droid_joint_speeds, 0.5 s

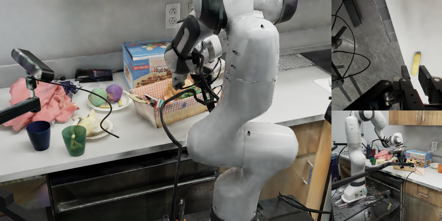R joints -20 -3 13 -140 -22 131 113, 454 -107 285, -8 -27 -96, 97 -23 -2, 19. Camera -766 389 1016, 84 -23 -49, -26 -97 0

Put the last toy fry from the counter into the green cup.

[-0.02, 0.05, -0.03, 0.02, -0.10, 0.03, 0.05, 0.78]
